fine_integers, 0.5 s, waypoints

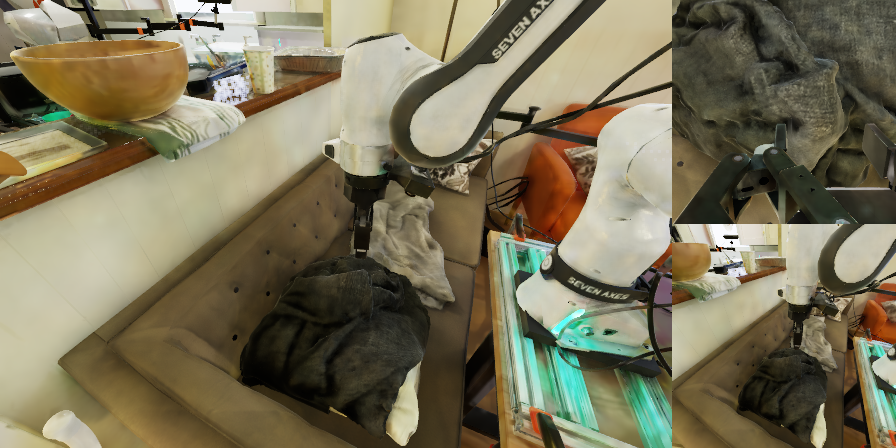R 401 89 429, -5 4 -100, -26 96 5, 59. Camera 310 481 802, 28 -73 -63, -93 -37 2
40103,8946,42918,4056,-30686,-764,5945

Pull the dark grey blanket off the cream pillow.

40664,10541,33963,3899,-31156,-72,5952
